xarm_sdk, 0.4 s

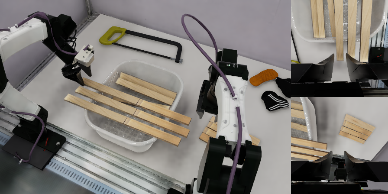R 245 -238 182, 33 12 -94, 21 -98 -5, 38. L 222 220 162, 8 -66 -74, -99 0 -11, 42. Camera -300 -279 904, 56 28 -78, 44 -90 0
right.set_servo_cartesian([244.5, -237.5, 182.4, -177.2, -20.2, 11.2])
right.set_gripper_position(366)
left.set_servo_cartesian([222.2, 220.0, 161.5, -171.7, -41.3, -95.3])
left.set_gripper_position(406)

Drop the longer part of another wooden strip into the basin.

right.set_servo_cartesian([231.5, -114.2, 187.7, -181.1, -30.3, 65.4])
right.set_gripper_position(359)
left.set_servo_cartesian([221.2, 220.2, 161.6, -172.3, -41.4, -94.8])
left.set_gripper_position(408)
